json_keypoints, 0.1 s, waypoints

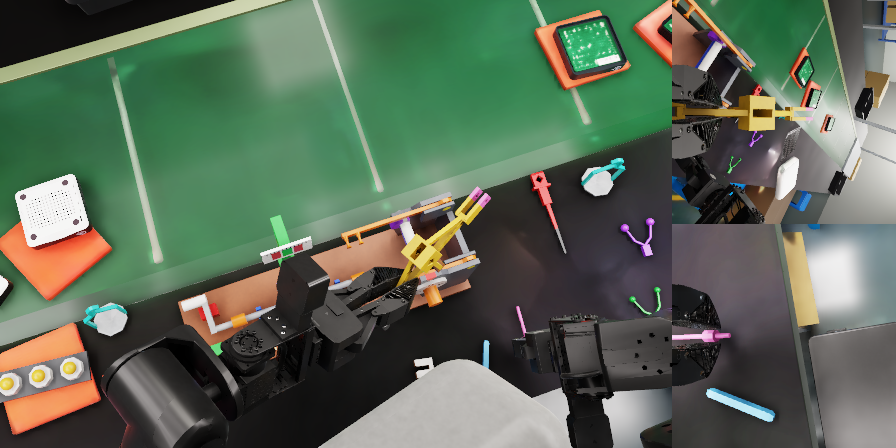R 192 -296 20, 18 -3 -98, 16 99 0, 11. L 305 -111 262, 22 -87 -43, -87 -38 31, 8. Camera 153 38 1142, 28 -9 -96, -32 -95 0
{"right": {"points": [170.5, -292.8, 138.1, 189.2, -311.5, 20.1, 194.3, -280.9, 20.1]}, "left": {"points": [278.0, -6.3, 314.1, 292.7, -116.4, 266.6, 317.2, -105.8, 258.0]}}

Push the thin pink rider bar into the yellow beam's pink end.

{"right": {"points": [170.4, -293.3, 155.4, 189.9, -306.8, 37.3, 193.1, -287.1, 37.3]}, "left": {"points": [278.2, -6.1, 314.1, 296.0, -115.1, 266.0, 313.5, -107.6, 259.7]}}
